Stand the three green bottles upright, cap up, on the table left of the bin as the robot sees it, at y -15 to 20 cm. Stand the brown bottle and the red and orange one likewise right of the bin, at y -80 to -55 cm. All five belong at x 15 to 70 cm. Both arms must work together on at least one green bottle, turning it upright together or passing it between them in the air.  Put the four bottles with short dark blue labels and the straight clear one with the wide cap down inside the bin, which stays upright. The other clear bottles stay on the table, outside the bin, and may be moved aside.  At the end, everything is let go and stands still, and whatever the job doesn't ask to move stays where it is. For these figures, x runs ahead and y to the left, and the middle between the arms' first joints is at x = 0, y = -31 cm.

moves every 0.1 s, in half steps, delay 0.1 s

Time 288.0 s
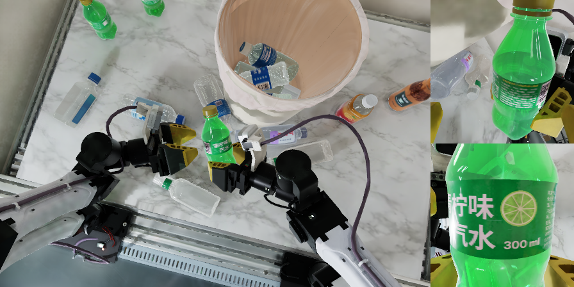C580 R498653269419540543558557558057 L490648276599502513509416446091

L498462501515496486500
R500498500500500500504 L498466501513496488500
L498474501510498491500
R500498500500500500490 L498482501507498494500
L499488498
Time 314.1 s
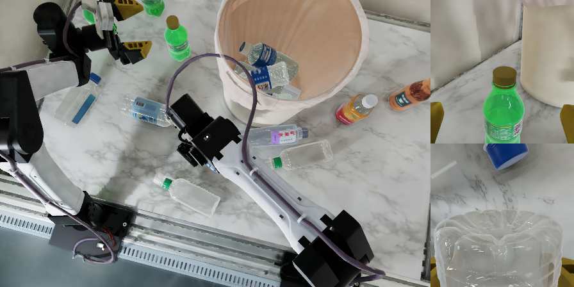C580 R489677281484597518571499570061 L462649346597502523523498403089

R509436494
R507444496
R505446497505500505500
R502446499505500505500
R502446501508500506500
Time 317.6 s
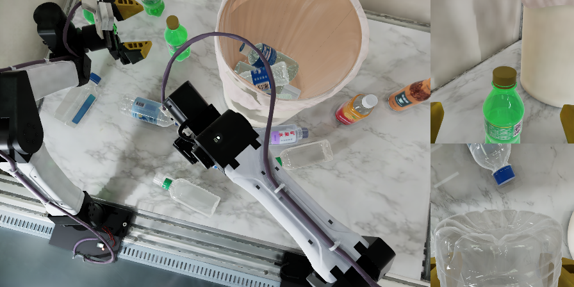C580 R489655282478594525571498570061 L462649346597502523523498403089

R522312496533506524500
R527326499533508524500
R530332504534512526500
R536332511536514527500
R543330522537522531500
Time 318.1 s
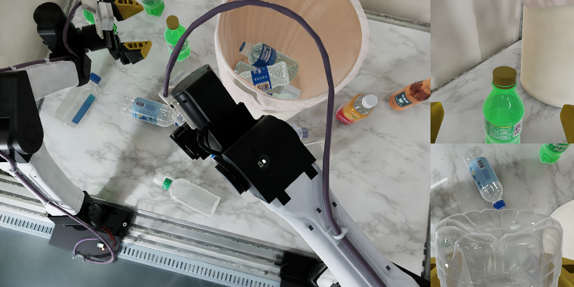C580 R490627284466585540573497568061 L462649346597502523523498403089

R550328530540526533500
R558332540541534537500
R564334547542540540500
R572328561544548548500
R577314577547554558500
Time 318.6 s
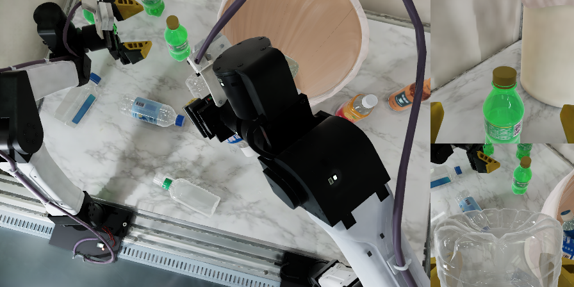C580 R498607292461572558583499556061 L462649346597502523523498403089

R581316584548558564500
R581324586546558564500
R573356578542550555500
R565374572538544548500
R553410566532536533500
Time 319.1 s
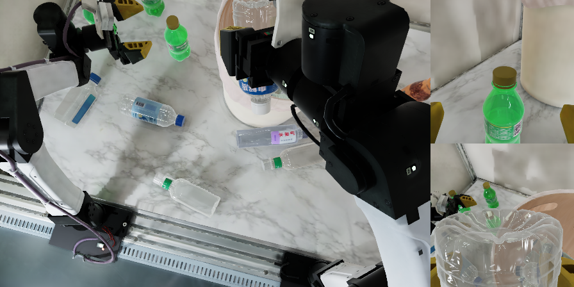C580 R513588309467549580594517528061 L462649346597502523523498403089

R546436564527530522500
R539464562520524511500
R538478558516522504500
R537494552511520501500
R533506547508520498500
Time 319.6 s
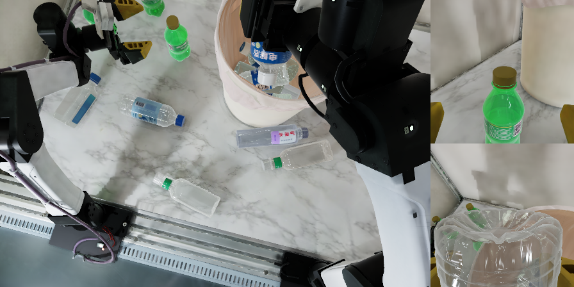C580 R520590320476546586597521516061 L462649346597502523523498403089

R530522542501518496500
R527542540495516495500
R524564537486514493500
R523576531481514493500
R520584521477514490500
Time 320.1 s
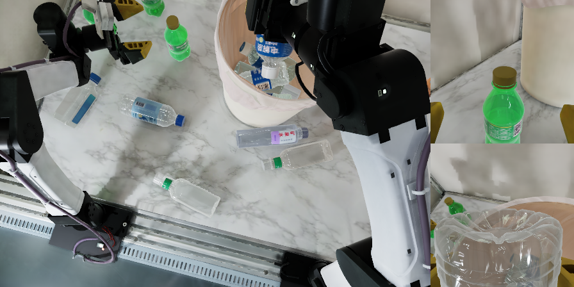C580 R524602328483554582598518508061 L462649346597502523523498403089

R519586516477512490500
R520594511472512489500
R522600511470512489500
R518612505466512489500
R516618500462512490500
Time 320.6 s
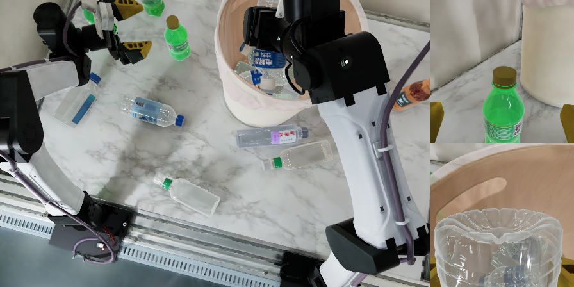C580 R526624330490572569599512503061 L462649346597502523523498403089

R511602495467514494500
R509580494474514497500
R508554498483514498500
R505540505489510497500
R506530507493508498500
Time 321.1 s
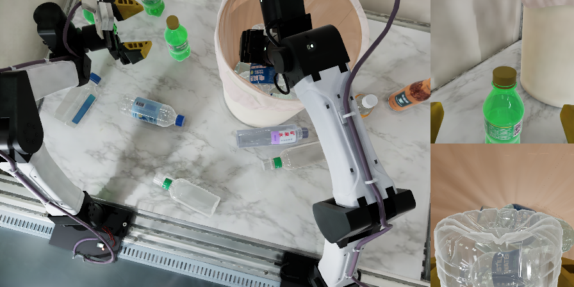C580 R527647329496586551600507497061 L462649346597502523523498403089

R505520509497508497500
R506500507501508498500
R505490505504508499500
R505486505504506499500
R505486505504506499500
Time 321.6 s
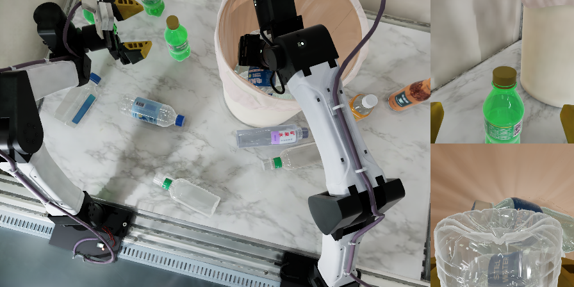C580 R527652329497588547600505496061 L462649346597502523523498403089

R505484505504506499500
R505484505504506499500
R505486505504506499500
R505492505504504499500
R505498503
R502498501
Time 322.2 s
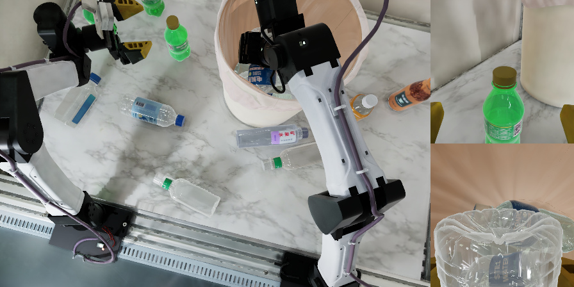C580 R527651330498588548600506494061 L462649346597502523523498403089

hold
hold
hold
hold
R500498500502500499524
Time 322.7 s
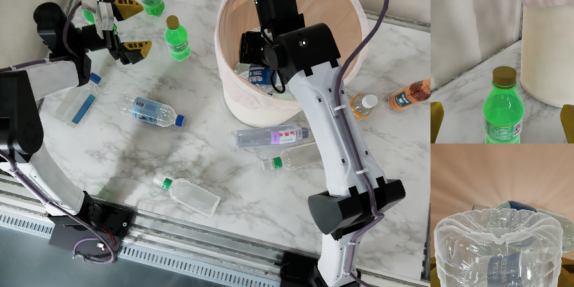C580 R527651330498588548600505494061 L462649346597502523523498403089

R500498500500500500524
R500498500500500500515
hold
R499484498504500501500
R499474498506500500500
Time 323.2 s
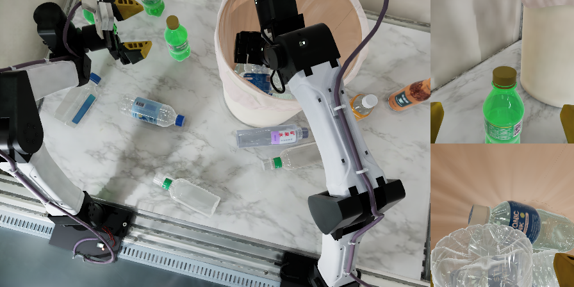C580 R527651330499588548600505494084 L462649346597502523523498403089

R502440491513498503500
R505406486520498505500
R511356470531488506500
R516314458539478506500
R521290440546468502500
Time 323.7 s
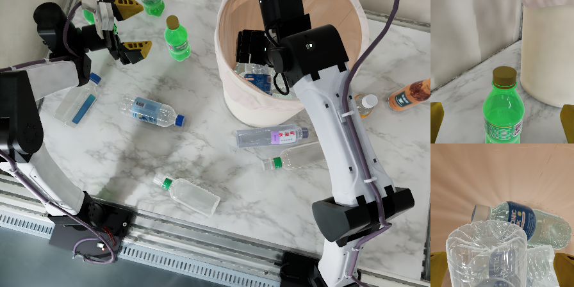C580 R529643328498585552600506495084 L462649346597502523523498403089

R522290434550462501500
R521328418545460496500
R519360410537458492500
R515404411525464493500
R513426418519468495500
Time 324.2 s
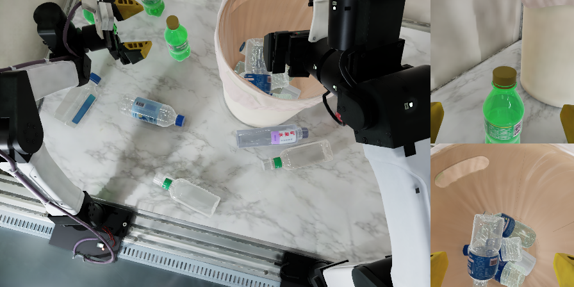C580 R536611313490570571599502512084 L462649346597502523523498403089

R506452436512474497500
R501464450508478500500
R494476469506482500500
R489486476502486501500
R488486480502488501500
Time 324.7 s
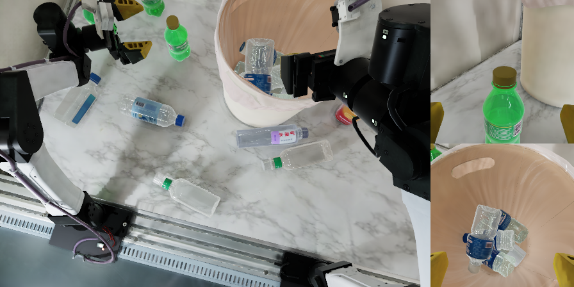C580 R540604304486566573598499520084 L462649346597502523523498403089

R489484482503490503500
R489484482503490503500
R489484482503490503500
R490486484503490503500
R492488488502494501500
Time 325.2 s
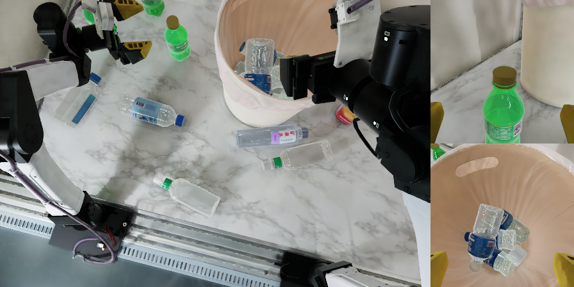C580 R539603304483566573597499523084 L462649346597502523523498403089

R496494493
hold
R498504501
R498504501
hold
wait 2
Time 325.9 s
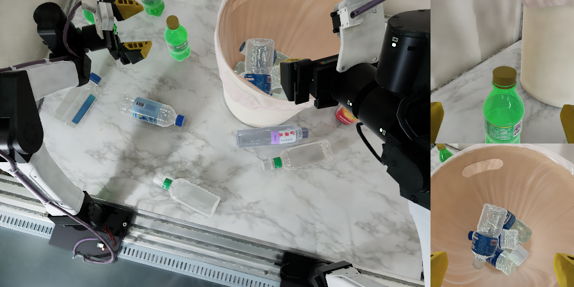C580 R538602302481565573597499525084 L462649346597502523523498403089

hold
hold
hold
hold
hold
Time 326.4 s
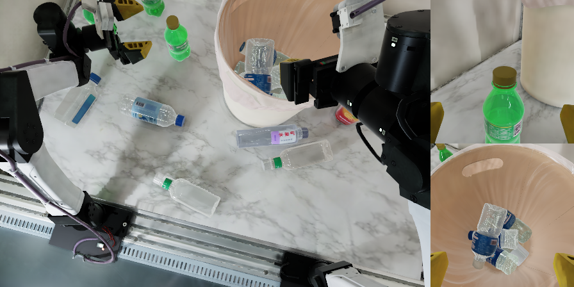C580 R538602302482565573597499525084 L462649346597502523523498403089

hold
hold
hold
hold
hold
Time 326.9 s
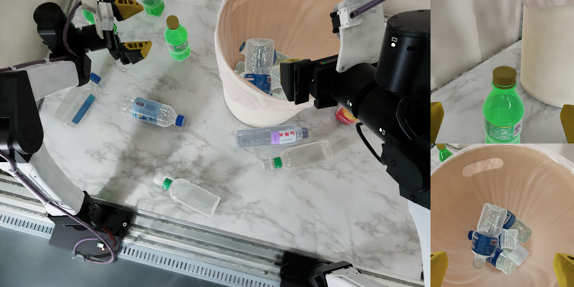C580 R538602302482565573597499525084 L462649346597502523523498403089

hold
hold
hold
hold
hold
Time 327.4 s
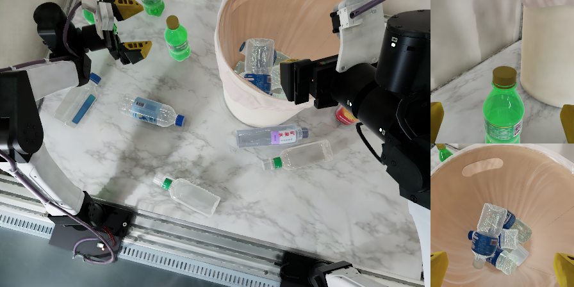C580 R538602302482565573597499525084 L462649346597502523523498403089

done
